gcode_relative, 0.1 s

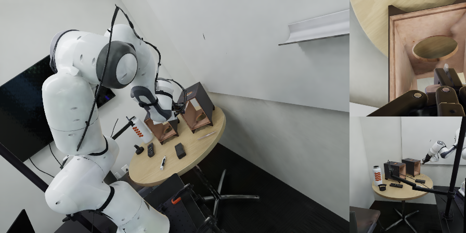R 433 -391 208, 48 -41 -78, 70 71 6, 4. Camera -583 -255 579, 94 -8 -34, -26 -80 -54

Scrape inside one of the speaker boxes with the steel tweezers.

G91 G1 X2.3 Y-1.3 Z-2.3 A0.1 B-0.6 C-0.2 S0.0
